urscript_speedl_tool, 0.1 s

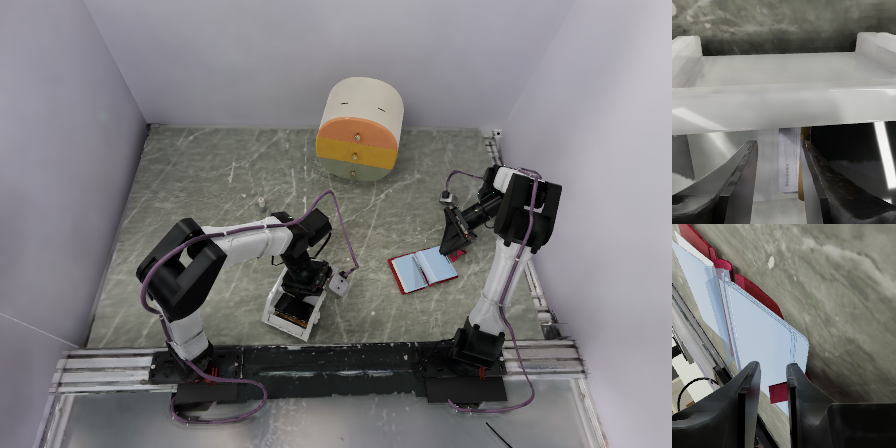R 333 917 476, -75 61 -27, 57 80 19, 18. L -40 914 344, 32 90 -28, -39 -14 -91, 24. Camera 938, 4 86 51, 100 -4 0

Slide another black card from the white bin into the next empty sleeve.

speedl(in_tool([0.000, 0.000, 0.000, 0.00, 0.00, 0.00]), a=5) # right
rq_move(201) # right
speedl(in_tool([-0.002, -0.004, -0.001, 0.00, 0.00, 0.00]), a=5) # left
rq_move(188) # left
